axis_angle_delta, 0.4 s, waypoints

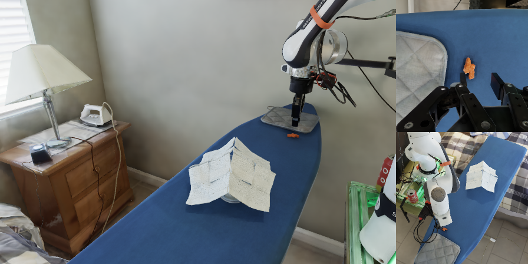R 291 -350 56, -1 0 -100, -2 100 0, 40. Camera 192 590 429, 43 -80 -43, -88 -47 -1

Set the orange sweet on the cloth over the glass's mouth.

position: 0.4 -0.7 -0.1; rotation: 0.06 -0.51 -0.86 1.0; gripper: 4.0
